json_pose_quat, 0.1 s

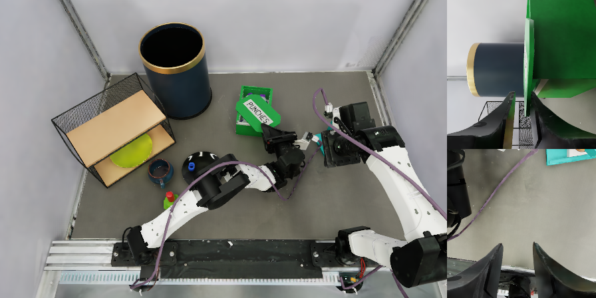R 237 -264 178, 42 8 -90, 17 -99 0, 37. L 408 -86 98, 98 19 1, 1 -2 -100, 19. Camera -157 31 965, 48 3 -87, 1 -100 -3
{"right": {"position": [0.237, -0.264, 0.178], "rotation": [0.020, -0.972, -0.084, -0.218], "gripper": 0.037}, "left": {"position": [0.408, -0.086, 0.098], "rotation": [0.544, -0.548, 0.443, -0.455], "gripper": 0.019}}

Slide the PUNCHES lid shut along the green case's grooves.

{"left": {"position": [0.405, -0.089, 0.089], "rotation": [0.546, -0.548, 0.446, -0.449], "gripper": 0.020}}
